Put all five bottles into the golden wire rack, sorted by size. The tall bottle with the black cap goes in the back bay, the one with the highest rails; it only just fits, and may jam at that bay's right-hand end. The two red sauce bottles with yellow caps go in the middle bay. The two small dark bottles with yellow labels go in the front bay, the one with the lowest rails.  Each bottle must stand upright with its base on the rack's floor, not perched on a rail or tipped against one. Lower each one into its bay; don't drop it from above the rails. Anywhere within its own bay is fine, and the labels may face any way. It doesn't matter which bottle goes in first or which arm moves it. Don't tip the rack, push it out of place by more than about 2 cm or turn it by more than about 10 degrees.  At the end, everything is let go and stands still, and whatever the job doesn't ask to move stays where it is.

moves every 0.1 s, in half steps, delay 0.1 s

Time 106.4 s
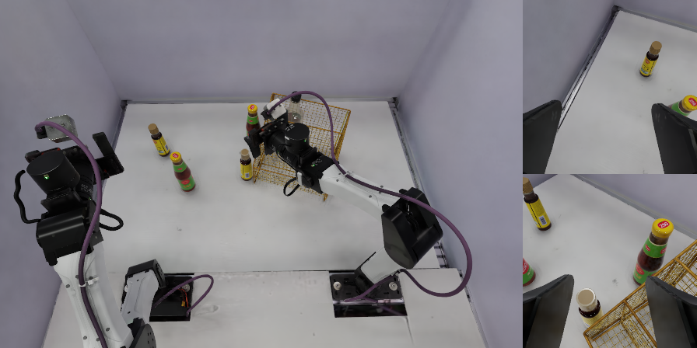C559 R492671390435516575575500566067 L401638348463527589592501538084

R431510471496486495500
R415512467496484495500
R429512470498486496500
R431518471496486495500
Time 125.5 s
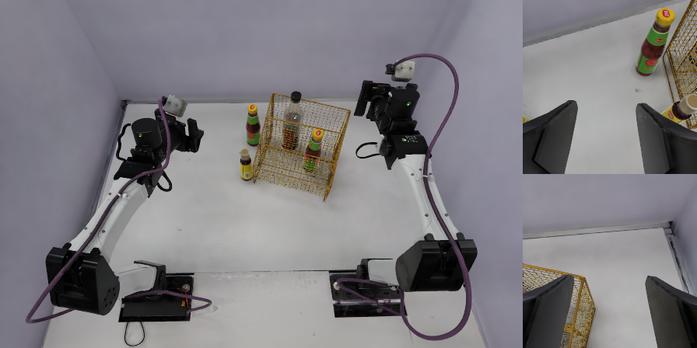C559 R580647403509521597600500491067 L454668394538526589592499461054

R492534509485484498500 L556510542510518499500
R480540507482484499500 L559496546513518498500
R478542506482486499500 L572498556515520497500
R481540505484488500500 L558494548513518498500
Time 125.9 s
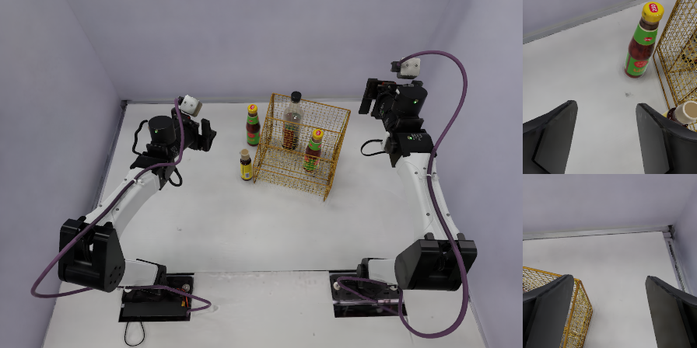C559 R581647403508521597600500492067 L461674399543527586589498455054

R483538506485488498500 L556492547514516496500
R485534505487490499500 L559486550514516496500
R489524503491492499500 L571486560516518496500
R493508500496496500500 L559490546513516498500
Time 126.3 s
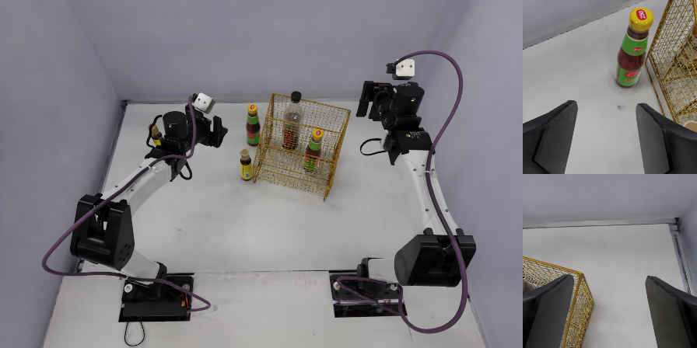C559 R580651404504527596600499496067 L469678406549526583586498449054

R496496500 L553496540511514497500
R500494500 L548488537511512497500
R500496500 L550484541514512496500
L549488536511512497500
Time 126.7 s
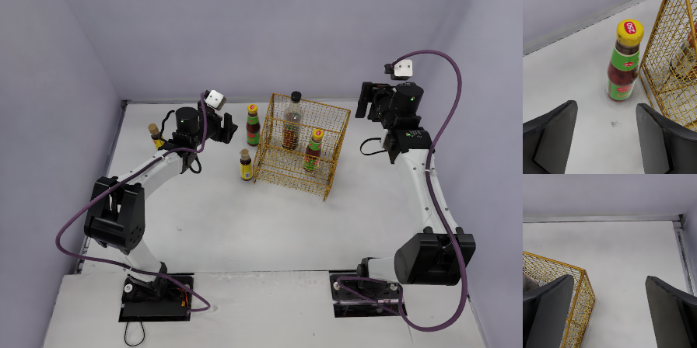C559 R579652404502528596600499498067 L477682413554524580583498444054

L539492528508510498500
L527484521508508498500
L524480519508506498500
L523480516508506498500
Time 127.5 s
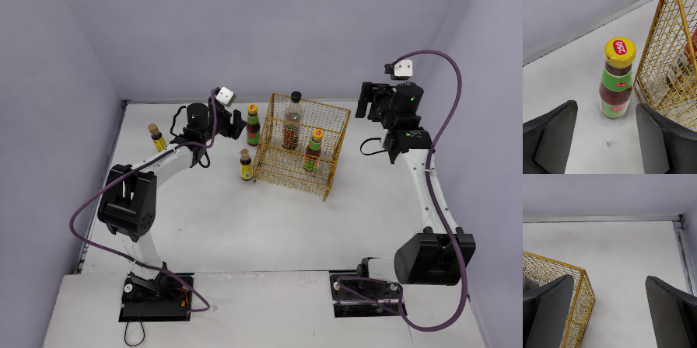C559 R579652404502528596600499498067 L483685418557523579581499441054

L520486514505506499500
L516484509505506499500
L513484505505506499500
L511482504507504500500
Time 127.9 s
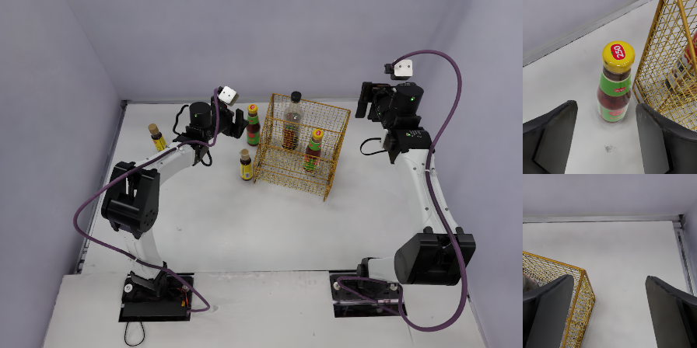C559 R579652404502528596600499498067 L484685419558523578581498441054

L511482504507504500500
L510482506507504500500
L509484505505504499500
L507490504
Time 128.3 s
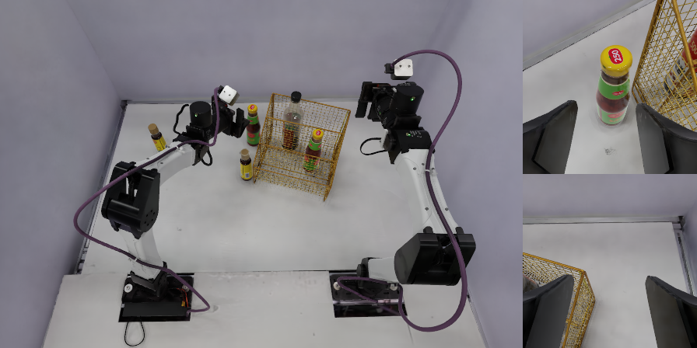C559 R579652404502528596600499498067 L485683419559521578580499440054

L504496500
L500502500
hold
hold
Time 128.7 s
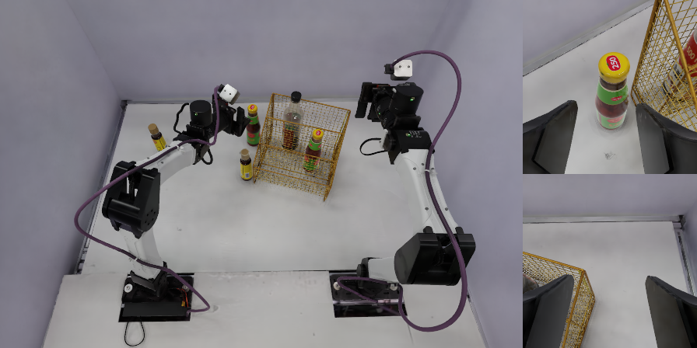C559 R579652404502528596600499498067 L485683420560520578579500439054

hold
L508506507
L515512514
L529520526
L538528534
L540528542
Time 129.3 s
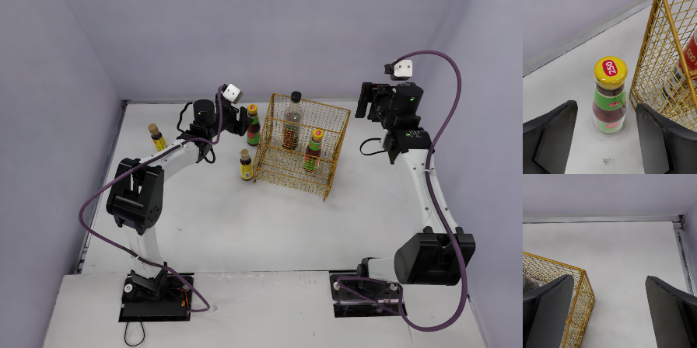C559 R579652404502528596600499498067 L490685422561521576578500437054

L539524548
L531516546
L524508542
L511504525500496500490
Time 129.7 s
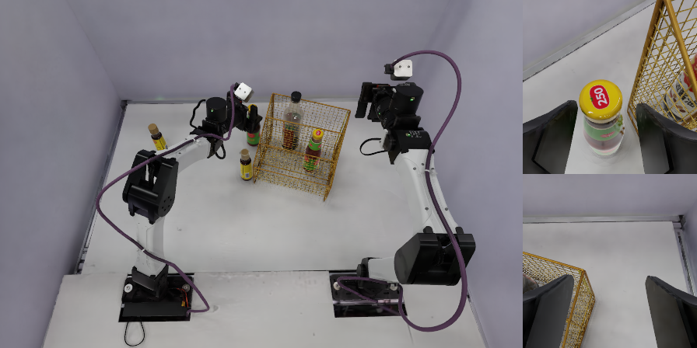C559 R579652404502528596600499498067 L496689428562521576577500437054

L502502513498496499490
L495502504497496501492
L494504503
L494504503
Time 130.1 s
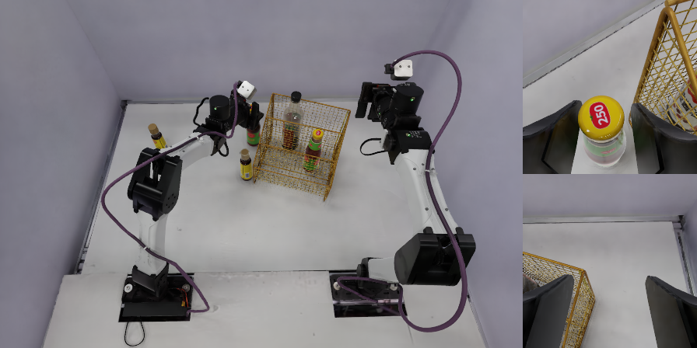C559 R579652404502528596600499498067 L497689431562519576577501437045

L494506503496496500500
L495506501496496500460
L495506501497496501460
L495506501497496501468
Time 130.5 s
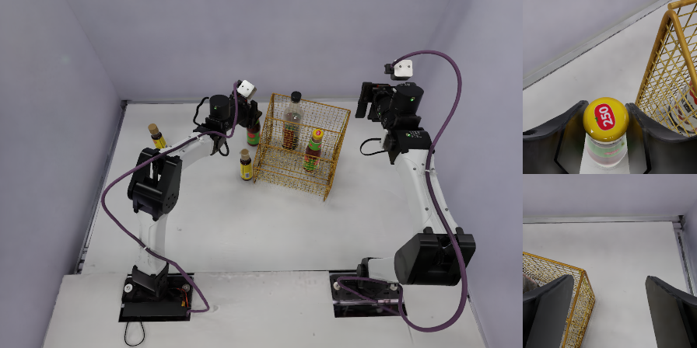C559 R579652404502528596600499498067 L497689431561519577578501437032

L497506498497498501469
L498506499497498501469
L498486499
L498466499
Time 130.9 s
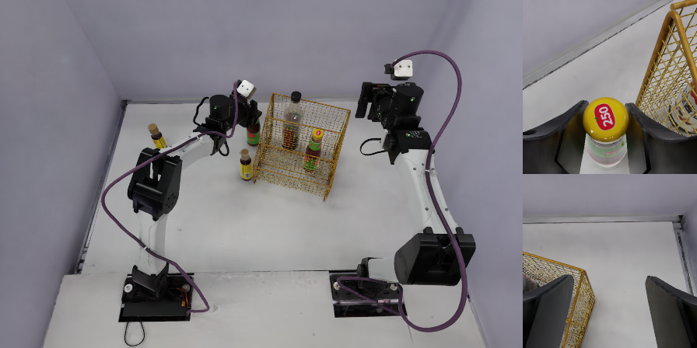C559 R579652404502528596600499498067 L497689431561520577579500438032

L499436497
L499408497
L502408497
L502410497510502494490
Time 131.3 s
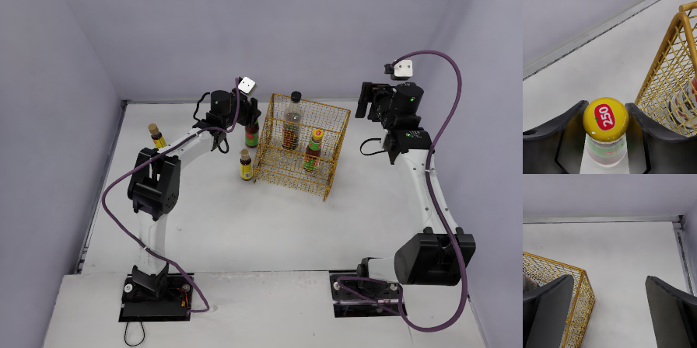C559 R579652404502528596600499498067 L496689431559528576579498439032

L504410500518504492490
L504408500521504492490
L506408501522504490490
L506408501522504490490
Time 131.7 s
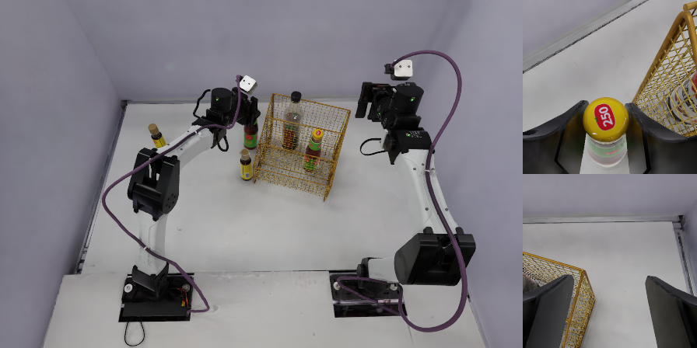C559 R579652404502528596600499498067 L496689431558531575580498440032

L506410501522504490490
L506410501522504490490
L506412501521504492490
L505418503519502491490
L504438505516502493490
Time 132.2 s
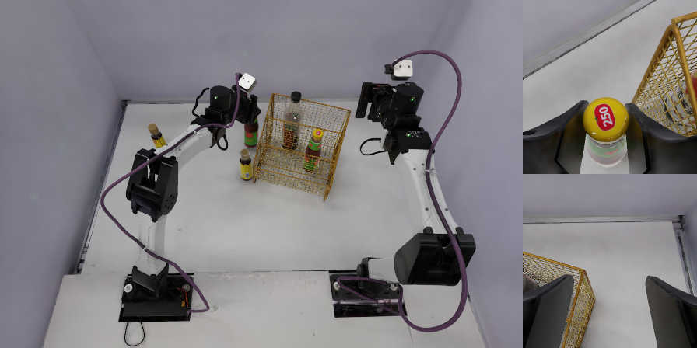C559 R579652404502528596600499498067 L496684431559528576579498439032

L502468504510500494490
L501502505
L500524504
L499532502494498503490
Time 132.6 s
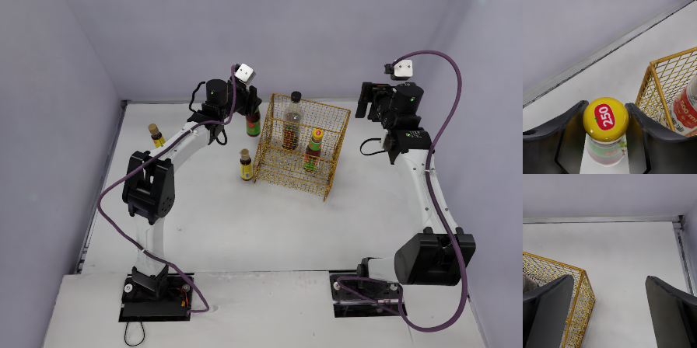C559 R579652404502528596600499498067 L497674431561519577578500438032

L499532502494498503490
L499532502494498503490
L499530502494498503490
L499530502494498503490
L499530502
L499528502
L499528502
L495512497
L492494493496496502490
L479454481496492502490
L468414467497486501490
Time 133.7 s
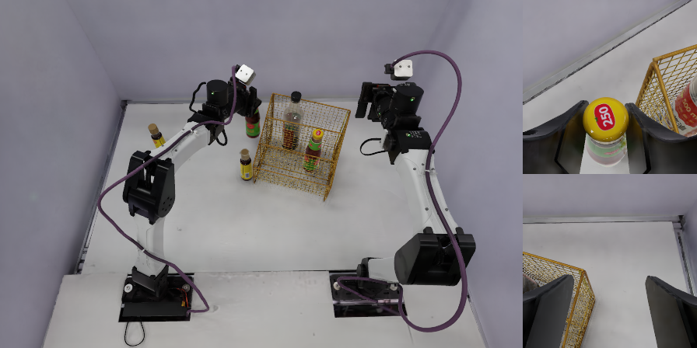C559 R579652404502528596600499498067 L496676431560521577579500439032

L460368449500480500490
L467358450506484497490
L478356462513490494490
L480336456517488491490
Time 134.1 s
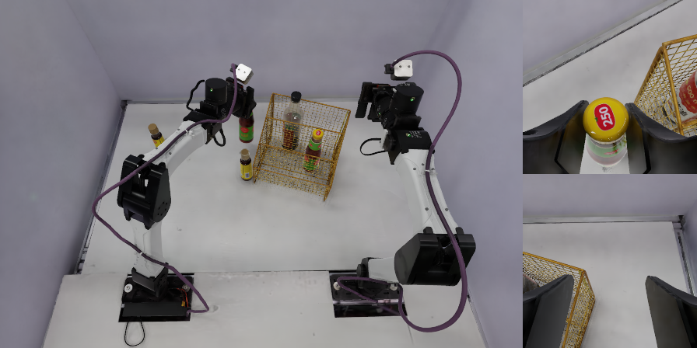C559 R579652404502528596600499498067 L492670427552527581584500445032

L484334444511482493490
L485362447507484495490
L488340430509484493490
L487364446511488493490
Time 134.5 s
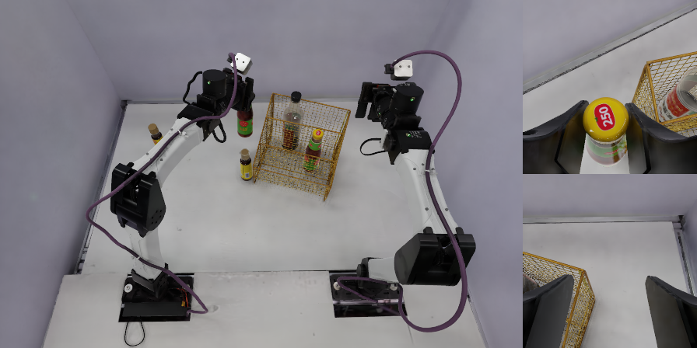C559 R579652404502528596600499498067 L492658422548526584587501450032

L495368441509488493490
L506372434507488495490
L526386432505492496490
L541392429506494494490
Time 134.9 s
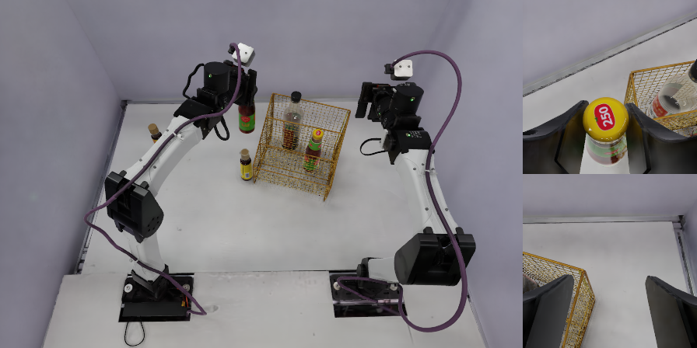C559 R579652404502528596600499498067 L495647416544526586589503454032

L554418439507496492490
L561444452506496494490
L550466469505494496490
L556486484502494497490
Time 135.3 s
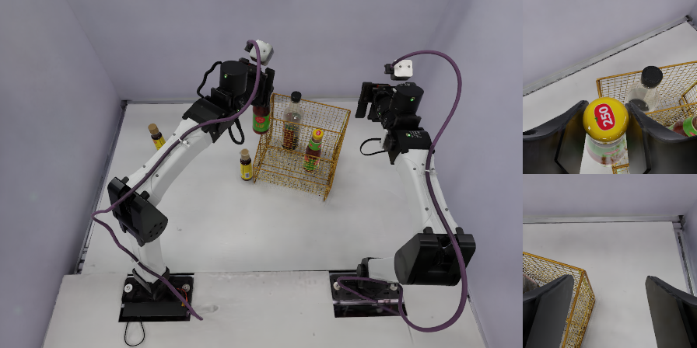C559 R579652404502528596600499498067 L507639407547523586588502452032

L562504497501494498490
L563514502
L557516501
L548510501503496495490
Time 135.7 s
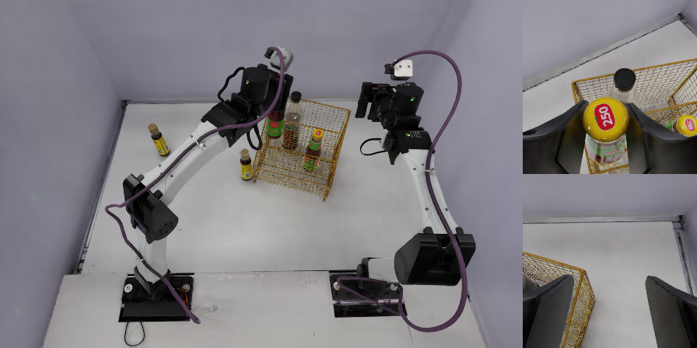C559 R579652404502528596600499498067 L518646406546526585587503452032

L524498502507496492490
L506492506511494490490
L496498507511494490490
L491512504507494492490
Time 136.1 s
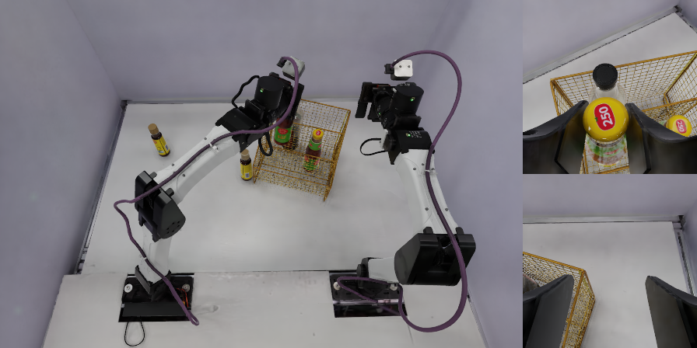C559 R579652404502528596600499498067 L522652406546526585587503452032

L489522498507496492490
L489518496511496490490
L487520495513496486490
L485514494514496485490
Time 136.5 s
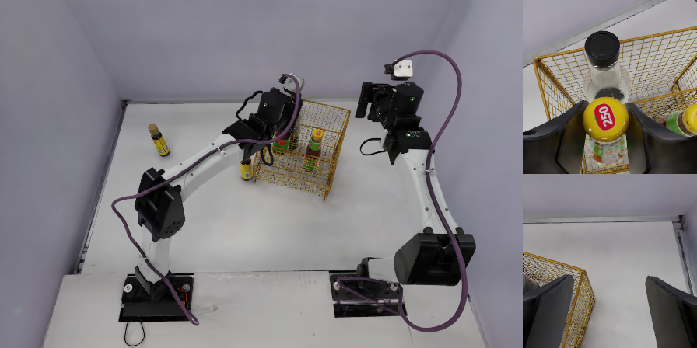C559 R579652404502528596600499498067 L522669406544532584587505452032

L488482493517496482490
L490466497518496481490
L490456497518498481490
L490456497518498481490
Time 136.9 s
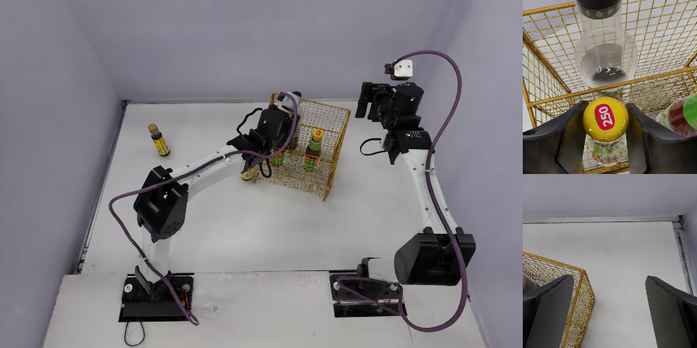C559 R579652404502528596600499498067 L521680406544531584588505452032

L491464495515498486490
L491468495512498488490
L491476495508498491490
L491484495506498494490
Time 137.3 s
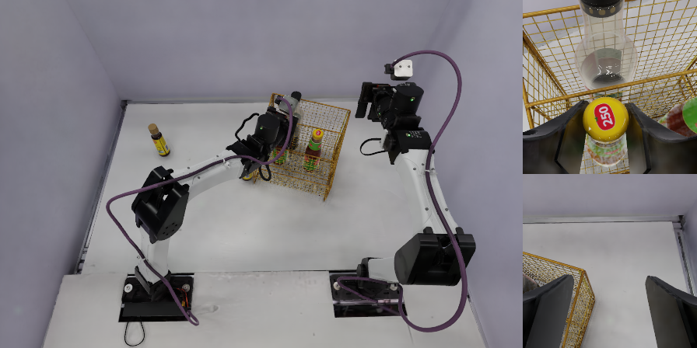C559 R579652404502528596600499498067 L522679406546525585588503452032

L490490494503498495490
L490496494
L489502491
L489506491
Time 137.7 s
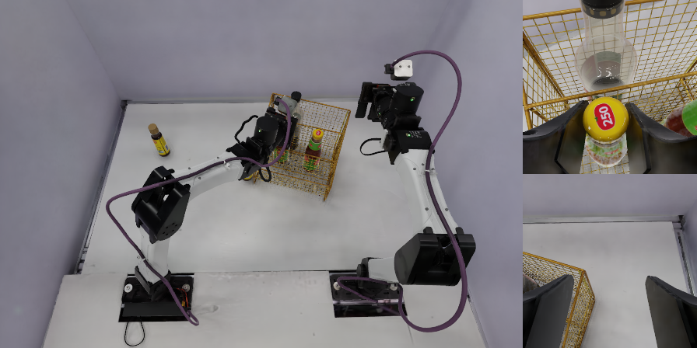C559 R579652404502528596600499498067 L522679406546521586588502452032

L488508493
L490508494
L491508492
L491508492
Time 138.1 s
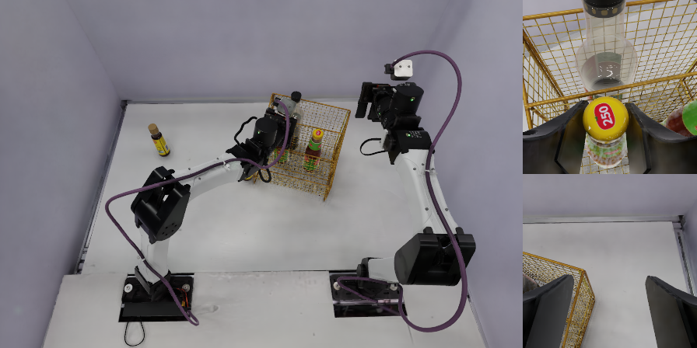C559 R579652404502528596600499498067 L522679406546520586588502453032

L491508492
L491508492
L491508492
L492508493
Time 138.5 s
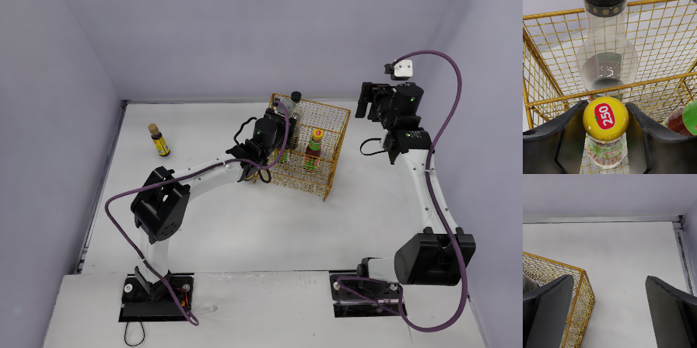C559 R579652404502528596600499498067 L521679406546520587588501453032

L492508493
L494508494
L496508495
L497508498
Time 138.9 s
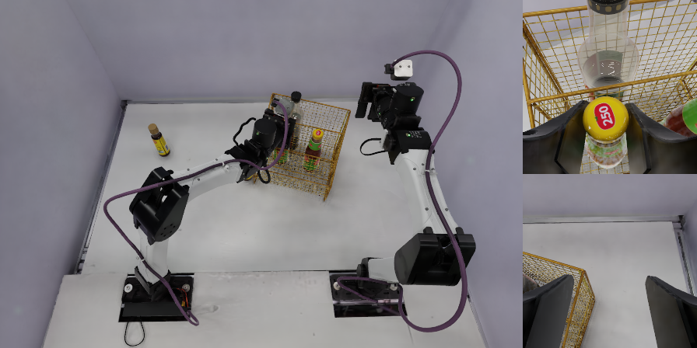C559 R579652404502528596600499498067 L521679405546520587588501453032

L498508499
L498508499
L498506499
L500508500
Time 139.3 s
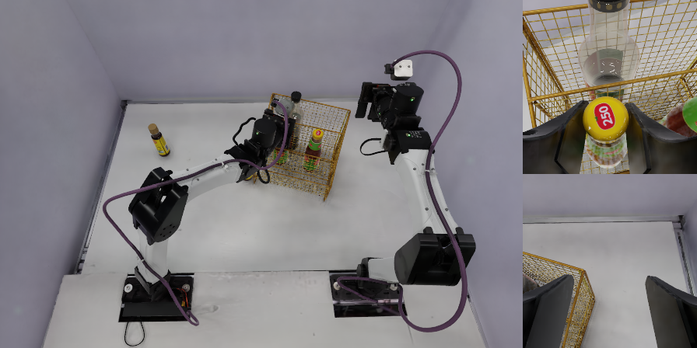C559 R579652404502528596600499498067 L520679405546521587588501453032

L500506500
L500506500
L500506500
L500506500
L500506500
L500506500
L500506500
L500506500499500502518
L500506500499500502518
L500506500499500502517
